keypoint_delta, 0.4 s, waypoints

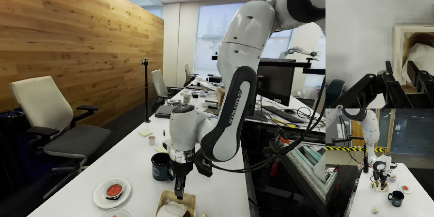R 73 506 463, 2 100 0, -24 0 -97, 29. Camera 564, 0 33 94, 100 -1 0

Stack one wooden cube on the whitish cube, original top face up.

R499504500487500472502500529
